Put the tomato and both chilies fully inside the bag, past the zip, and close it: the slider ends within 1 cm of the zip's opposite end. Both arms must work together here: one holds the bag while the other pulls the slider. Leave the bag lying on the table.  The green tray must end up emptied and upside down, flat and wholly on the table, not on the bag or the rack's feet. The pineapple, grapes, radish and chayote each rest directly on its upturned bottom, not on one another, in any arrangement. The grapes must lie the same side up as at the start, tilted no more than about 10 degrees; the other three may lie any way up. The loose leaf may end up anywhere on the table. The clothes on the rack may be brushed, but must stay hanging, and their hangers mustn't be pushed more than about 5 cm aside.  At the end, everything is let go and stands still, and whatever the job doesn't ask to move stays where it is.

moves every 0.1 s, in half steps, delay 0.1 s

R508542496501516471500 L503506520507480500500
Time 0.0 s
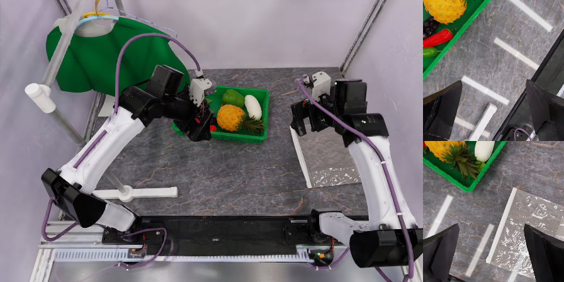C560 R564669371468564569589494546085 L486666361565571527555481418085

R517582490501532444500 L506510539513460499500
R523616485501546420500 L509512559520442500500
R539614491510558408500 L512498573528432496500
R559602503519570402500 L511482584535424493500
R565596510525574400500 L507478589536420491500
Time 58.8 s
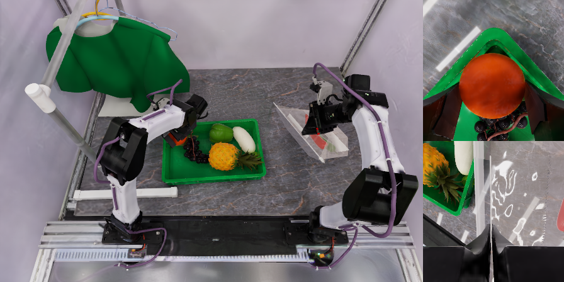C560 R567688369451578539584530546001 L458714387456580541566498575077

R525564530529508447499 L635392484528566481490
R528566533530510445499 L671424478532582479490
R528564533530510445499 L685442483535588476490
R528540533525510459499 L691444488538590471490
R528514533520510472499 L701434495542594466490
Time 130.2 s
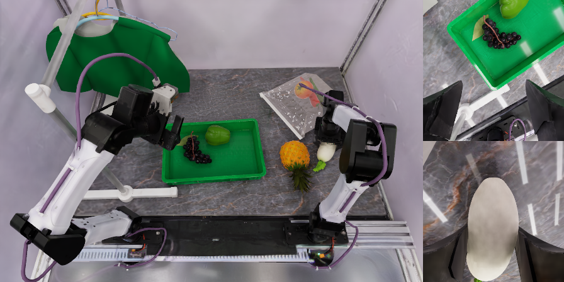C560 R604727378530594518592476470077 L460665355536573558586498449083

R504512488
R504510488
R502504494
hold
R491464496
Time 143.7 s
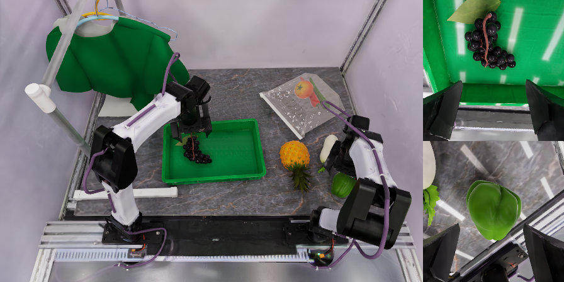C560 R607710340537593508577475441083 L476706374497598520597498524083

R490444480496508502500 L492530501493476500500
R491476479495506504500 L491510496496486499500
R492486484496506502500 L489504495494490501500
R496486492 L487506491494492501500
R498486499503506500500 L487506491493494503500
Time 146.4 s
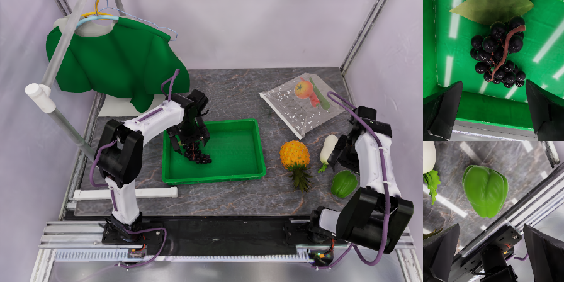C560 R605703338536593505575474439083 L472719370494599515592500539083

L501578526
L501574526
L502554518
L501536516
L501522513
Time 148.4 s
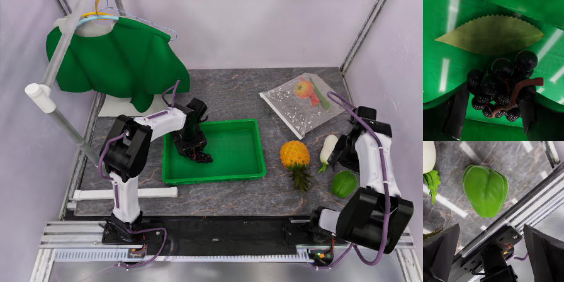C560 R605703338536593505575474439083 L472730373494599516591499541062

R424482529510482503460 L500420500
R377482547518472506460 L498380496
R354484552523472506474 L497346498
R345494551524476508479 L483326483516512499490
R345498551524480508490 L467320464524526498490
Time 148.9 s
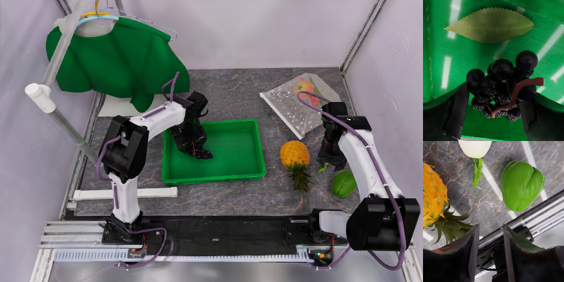C560 R584700347530593521588481457021 L473718375495598517591498541062

R349500556526482509500 L447326440533540502490
R352500561527484507500 L436334429539550504490
R349498569531484508500 L427350420541556508490
R347496575533482509500 L427360420542558510490
R343494577533480509500 L427364423542560510490
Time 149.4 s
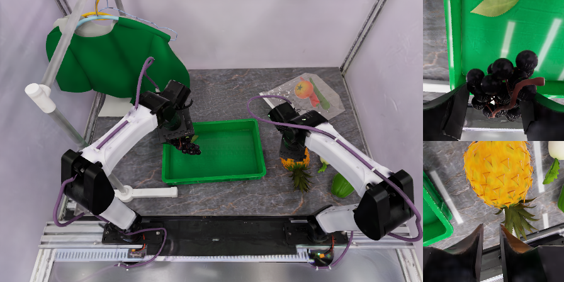C560 R553701355520591537596488476021 L463688364505591540598488516062

R343494577533478509500 L429366424542560513490
R342492578535476510500 L429370424542562513490
R340492577535474510500 L430370422541562512490
R339490576533472512500 L434362425543562509490
R336488576535470510500 L438352425546564504490
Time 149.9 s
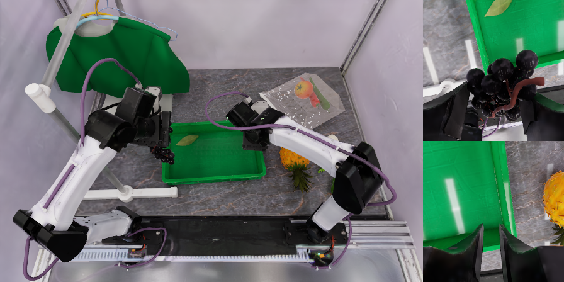C560 R523701367507585552600496494021 L450665351517579559598493481062

R334486575533468509500 L462390443535550503490
R334486575533466509500 L483434458522538504490
R334484572533464509500 L506472475508528503490
R335484571534464507500 L511486488503518502490
R334482570534464507500 L510482493504512498490
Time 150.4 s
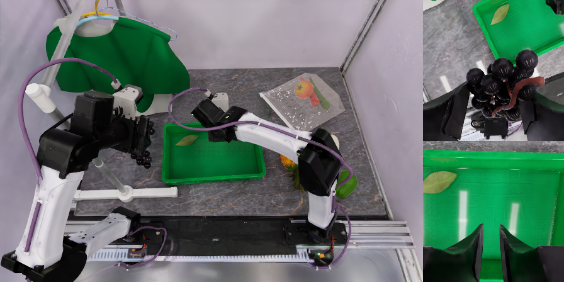C560 R492701379490576564599500515021 L444654345527572564593499463062

R330482567534462507500 L507476493508510496490
R357504557530468507500 L506476492508506496490
R386526546525472506500 L505480494508504496490
R428564527518482503500 L502490497
R454588519512490504500 L501496498
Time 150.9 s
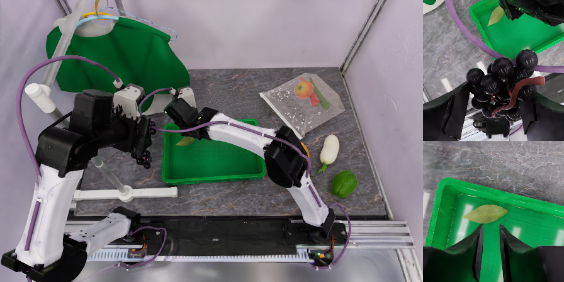C560 R469706389476568570594499533021 L445652344529570565592498460062

R469564509510494507500
R479544502506496505500
R483518500506496505500
R483504500505496506500
R487506498505496504500
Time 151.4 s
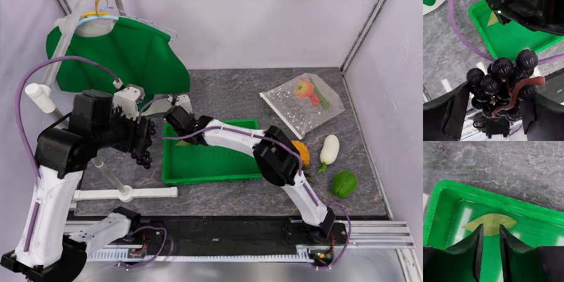C560 R466713391474565571594499534021 L445652344530570565591498460062

R489508495
R493510493
R496510492
R498506496
hold
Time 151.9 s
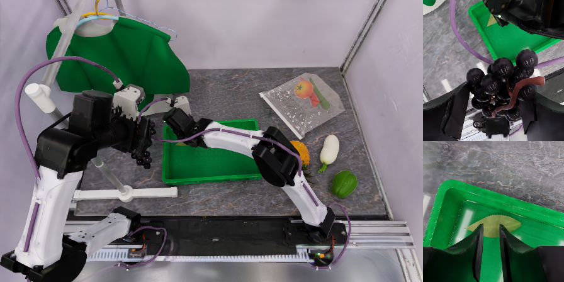C560 R464714390472564572593500536021 L445652344530570565591498459062

hold
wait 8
R499530509
R493560520
R491578523
R491588523
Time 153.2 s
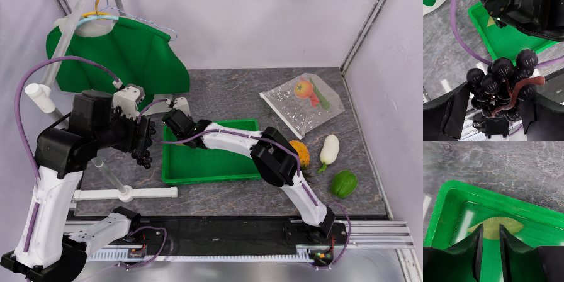C560 R463719390472564572593499537021 L445651344530570565592498460062

R494570518
R494544515
R492528514503500507500
R492524511503500507500
R497526508
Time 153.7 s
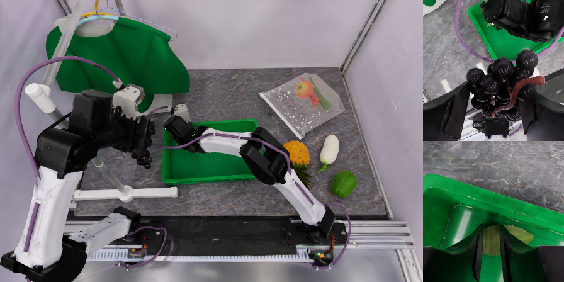C560 R462728393473564572593499536021 L445651344530570565592498460062

R501524506
R504524501
R506524499
R506524499
R506524499
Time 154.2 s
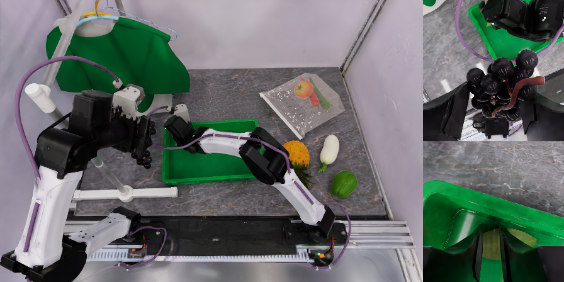C560 R461728394471562573593501536021 L445651344530570565592498460062

R507522497
R508522496495500496500
R509522494495498494500
R509522494495498494500
R509522494495498494500
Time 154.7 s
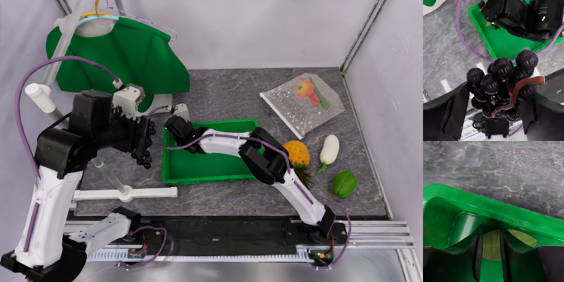C560 R461728394471561574593501536021 L445651344530570565592498460062

R509522494495500494500
R510520493495500494500
R509520494495500494500
R509520494495500494500
R509520494494500495500
R509520494495500494500
R509520494496500495500
R509520494495500494500
R509518494495500494500
R509518494496500495500
R513514489496500495500
R516508482495498494500
R521508471495494494500
R528506461495492494500
R534508450493488493500
R537508443493486490500
R528510451493488490500
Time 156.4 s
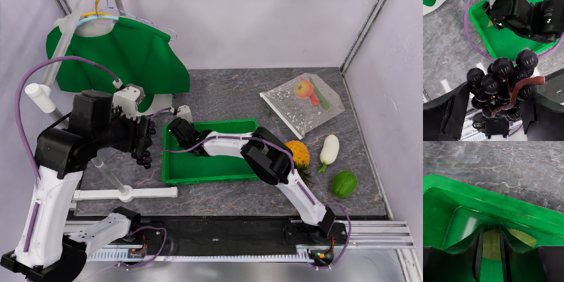C560 R464728392468559574592503538021 L445651344530570565592498460062

R520508462493490490500
R514508471491492489500
R513508472491494489500
R513508472491494489500
R513508472491494489500
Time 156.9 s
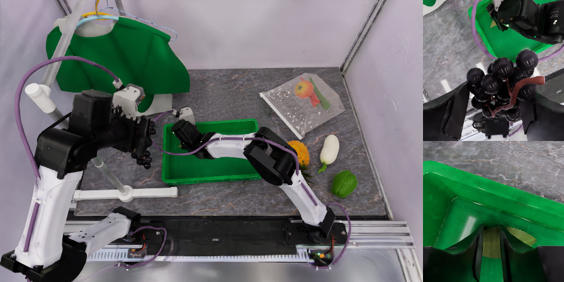C560 R465728391466558574592503540021 L445651344530570565592498460062

R514508473491494489500
R513508475491496491500
R510508480493498493500
R506508485495498494500
R505508486496498495500
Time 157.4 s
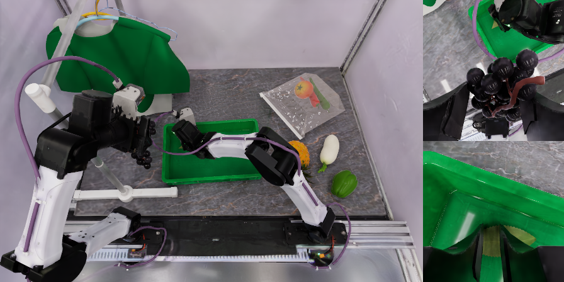C560 R466728389466561572591501541021 L445651344530570565592498460062

R504508488
R503506490
R503506490
R501506491
R501506491
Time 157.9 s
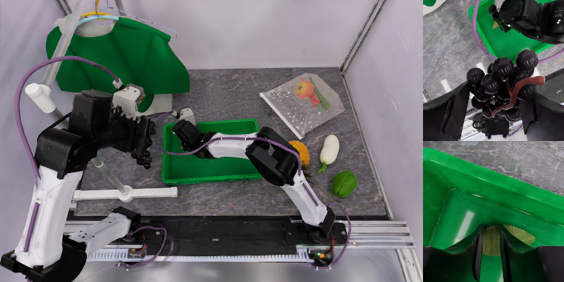C560 R466728388467562571591501542021 L445651344530570565592498460062

R500506493
R500506493
R500506493
R500506493
R500506493
R500506493
R501506496
R499506494
R499506494
R499506494
R501506496
R512506484497498498500
R524508470495496496500
R534508460492494494500
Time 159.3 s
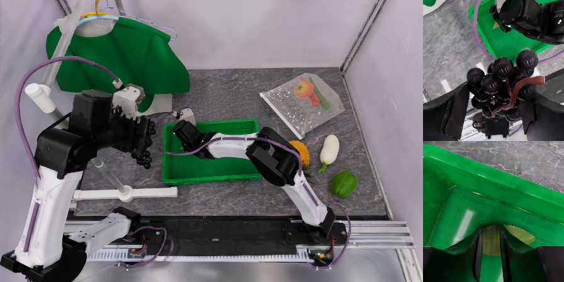C560 R468728387467563570591500542021 L445651344530570565592498460062

R537508460492492494500
R535508461491492496500
R537508463494490495500
R537508463494490495500
R536508464494490495500
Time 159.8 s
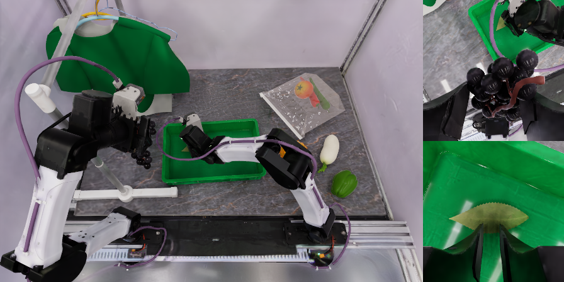C560 R476728378466567565589500546021 L445651344530570565592498460062

R535508466494490495500
R535508466494490495500
R522476479497494498500
R513448489
R506440499499476494540
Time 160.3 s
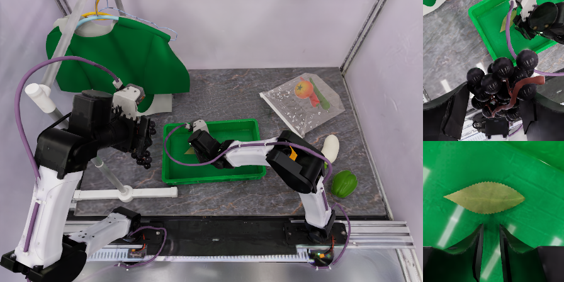C560 R483729371466573559586499551020 L445651344530570565592498460062

R497430508502454494540
R485426517505424494538
R475424524505404496510
R468418531508392499506
R464414533510384500500
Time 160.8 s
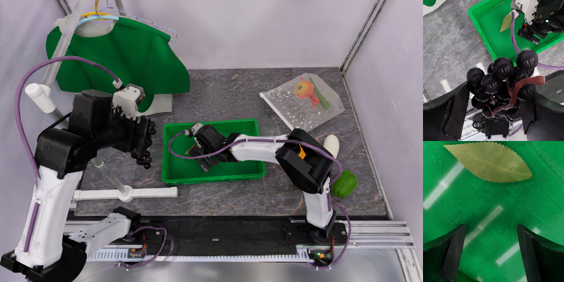C560 R490729365461586532559496581068 L445651344530570565592498460062

R456410540514380505500
R449410547514380508500
R454418546514378508500
R462424542513378507500
R472430539513378507500
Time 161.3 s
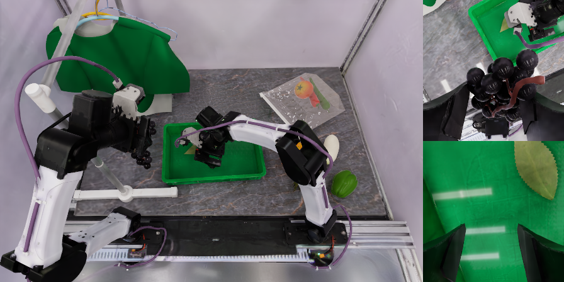C560 R490724364461592493494505600068 L445651344530570565592498460062

R477434538511380505500
R479442536515412511500
R479450536517444515500
R477456535516472519500
R466456547520486524500
